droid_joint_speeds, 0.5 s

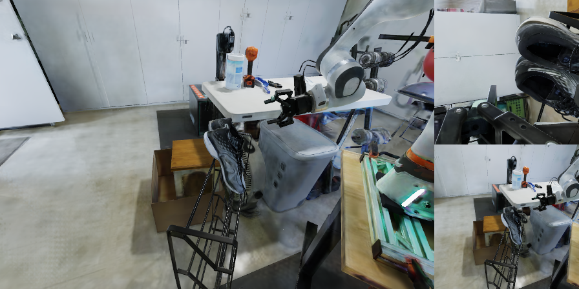R joints -3 0 -16 -158 123 120 107, 502 -12 80, 82 48 -31, -25 -17 -95, 88. Camera 339 676 370, 40 -73 -55, -86 -50 4

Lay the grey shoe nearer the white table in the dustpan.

[0.08, 0.42, 0.17, 0.34, 0.38, -0.10, 0.16, 0.00]
